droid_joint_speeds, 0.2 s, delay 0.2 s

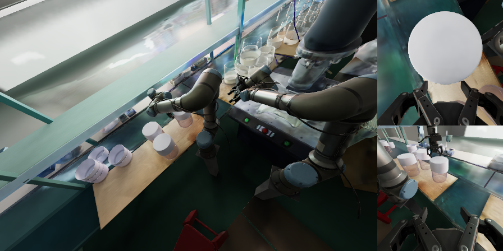R joints -43 -109 -99 -41 134 -60, 407 234 244, -32 69 -65, 91 42 0, 88. L joints 4 -86 -114 -78 82 138, 144 684 173, 15 -15 -98, -70 -72 1, 87. Camera -327 -4 966, 41 47 -79, 48 -84 -25

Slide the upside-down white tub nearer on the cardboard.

[0.01, -0.10, 0.07, 0.00, 0.05, -0.06, 0.00, -0.06, 0.05, -0.05, 0.01, -0.01, -0.06, 0.00]
